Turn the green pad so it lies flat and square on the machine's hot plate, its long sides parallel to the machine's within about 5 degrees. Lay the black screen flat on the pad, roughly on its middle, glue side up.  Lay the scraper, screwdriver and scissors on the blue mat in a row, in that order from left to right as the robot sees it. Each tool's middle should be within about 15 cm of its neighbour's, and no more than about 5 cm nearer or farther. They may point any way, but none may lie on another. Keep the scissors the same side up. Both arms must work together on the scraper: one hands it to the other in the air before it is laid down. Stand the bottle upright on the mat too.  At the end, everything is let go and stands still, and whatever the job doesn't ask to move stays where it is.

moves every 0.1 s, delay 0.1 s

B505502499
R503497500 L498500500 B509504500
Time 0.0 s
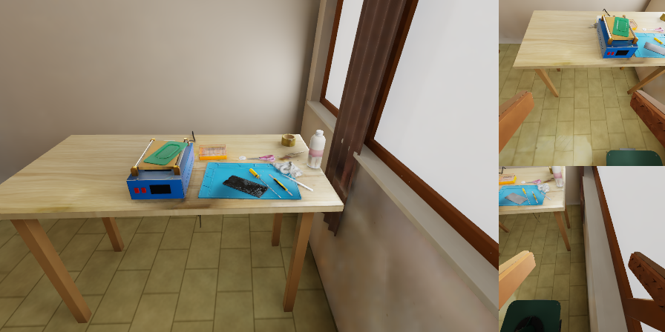C531 R617550284501561579600501498072e583497158 L377546317500563578600498502072e318548248 E500531

R503497500 L498500500 B514506500
R502498500 B517508500
B518508500
B518508500
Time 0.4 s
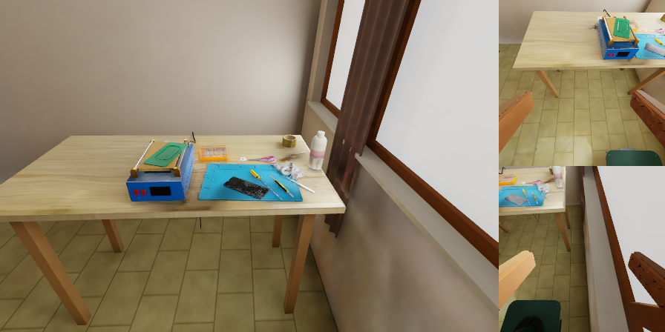C531 R615552285501561579600501498072e580499158 L374547318500563578600498502072e316550249 E500531

B517508500
B517509500
B517509500
B518509500
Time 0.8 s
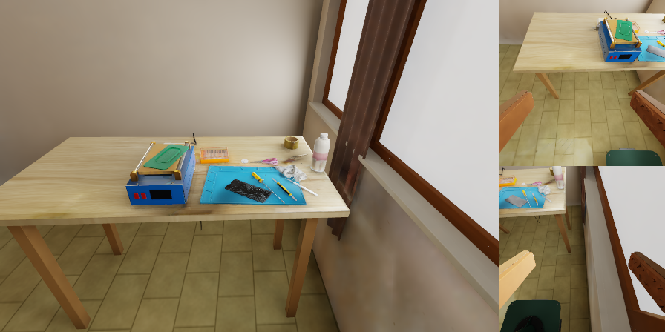C531 R615548288500561579600501499072e581495162 L374543320500563578600498502072e316546250 E500531

B518509500
B518508500
B518508500
B518508500
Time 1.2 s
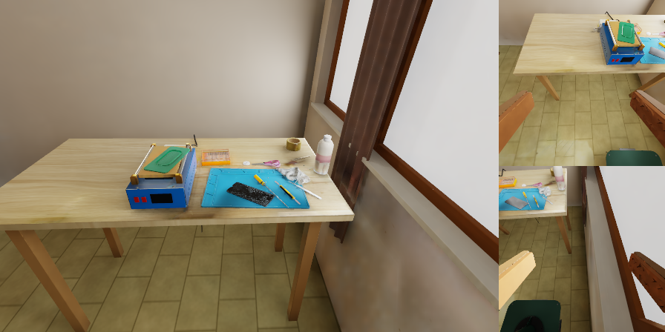C531 R615550286500561579600501499072e582497159 L375545318500563578600498502072e317548248 E500531

B517508500
B517509500
B517509500
B518509500
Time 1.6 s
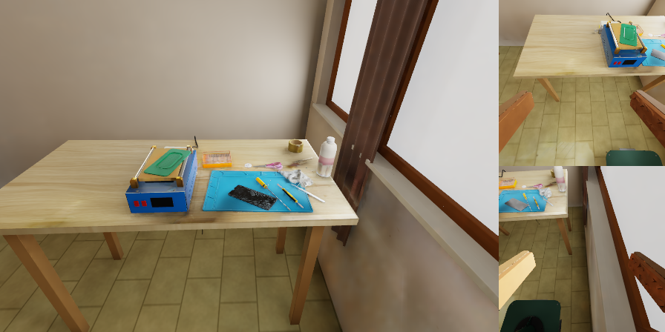C530 R615551283501561579600501498072e580498157 L375546317501563578600498501072e316549248 E500531

B518509500
B518508500
B518508500
B518508500
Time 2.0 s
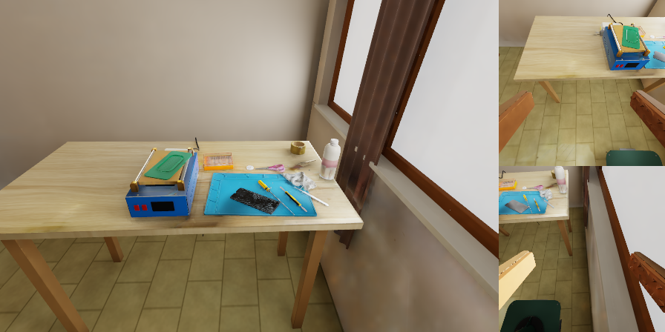C531 R616546287500561579600501500072e583492160 L375541317499563578600498503072e317544247 E500531

B518509500
B518509500
B518509500
B517509499
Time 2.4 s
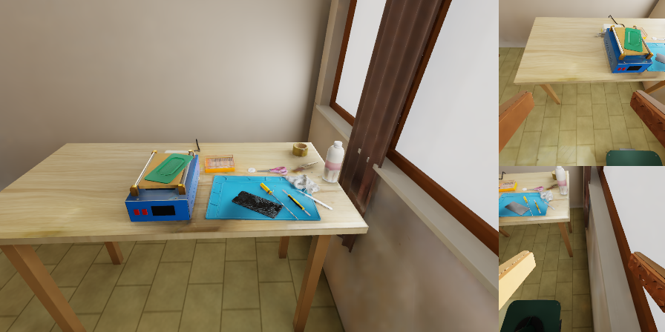C531 R614550285501561579600501498072e579497159 L374545319500563578600498501072e315548250 E500531

B517508500
B517508500
B518508500
B518509500
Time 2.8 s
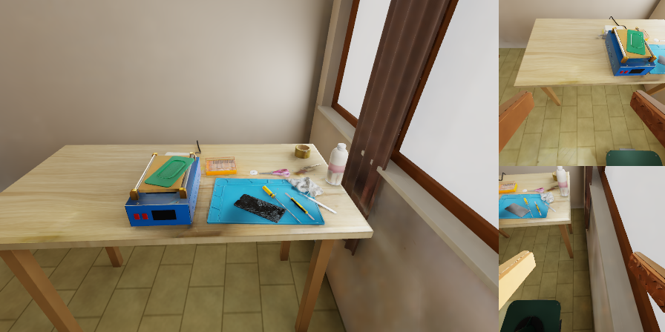C531 R615549286501561579600501498072e581496159 L375545319500563578600498502072e316547250 E500531

B518509500
B518509500
B518509500
B518508500
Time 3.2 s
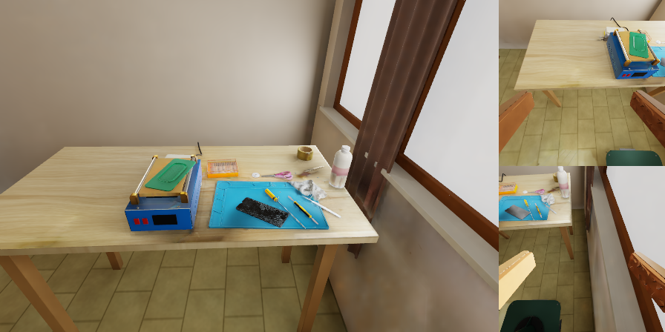C531 R615553286500561579600501499072e581500159 L374548318500563578600498502072e316551248 E500531

B518508500
B517508500
B517509500
B517509500
